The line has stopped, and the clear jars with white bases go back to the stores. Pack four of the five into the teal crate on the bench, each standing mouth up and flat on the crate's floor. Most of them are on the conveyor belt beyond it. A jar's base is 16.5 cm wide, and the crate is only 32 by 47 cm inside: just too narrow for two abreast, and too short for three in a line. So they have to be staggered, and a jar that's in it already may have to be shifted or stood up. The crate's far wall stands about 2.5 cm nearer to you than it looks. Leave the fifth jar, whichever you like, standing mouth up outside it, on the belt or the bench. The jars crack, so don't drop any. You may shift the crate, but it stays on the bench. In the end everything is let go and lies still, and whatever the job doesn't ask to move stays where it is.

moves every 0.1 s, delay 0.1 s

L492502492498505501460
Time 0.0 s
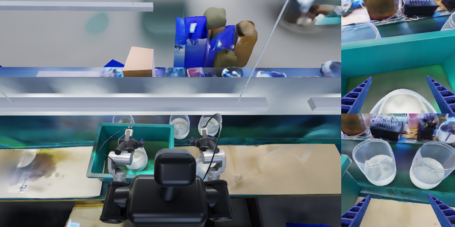C556 R551797405487557581599500516104e560793299 L441801403513559579599500484103e429794296

L485503485496510503460
L473504479494512505460e449486492
L473504477493514505461e448482491
L471506478493513505474
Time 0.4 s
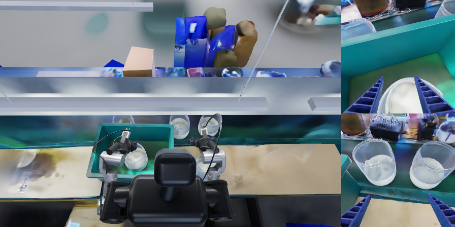C556 R551797405487557581599500516104e560793299 L435801396523565573595502468051e418791294

L477505481494511503489
L481505485496509503500
L489503491498505502500
L491503492497503501500
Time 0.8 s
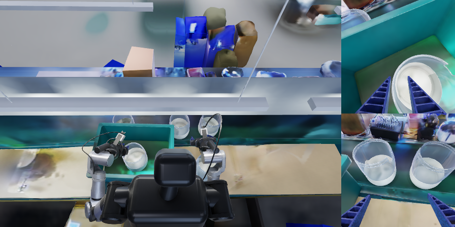C556 R551797405487557581599500516104e560793299 L428803390531570564589503454033e406785292

L491502492497504502500
L490502493498504502500e485490496
L492502493498504501500e486490495
L493503494498503501500
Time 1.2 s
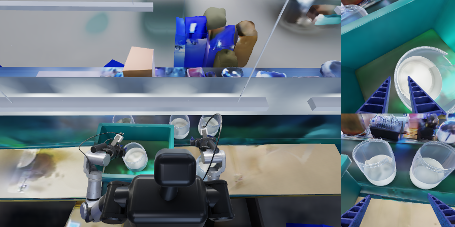C556 R551797405487557581599500516104e560793299 L425803386533573559585503448033e402782291

L494502495498502501500
L495502495498503501500
L495502496499503501500
L494502496499502501500
